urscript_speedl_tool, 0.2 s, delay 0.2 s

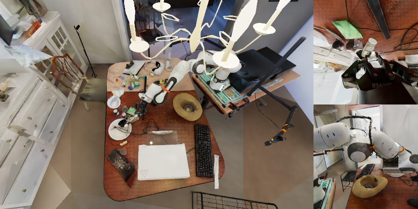R -187 1096 605, -55 66 -51, 77 17 -62, 44. Camera 1195, 0 84 55, 100 0 0

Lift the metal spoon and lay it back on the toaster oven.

speedl(in_tool([0.005, -0.016, -0.012, -0.03, 0.03, -0.05]), a=5)
rq_move(244)
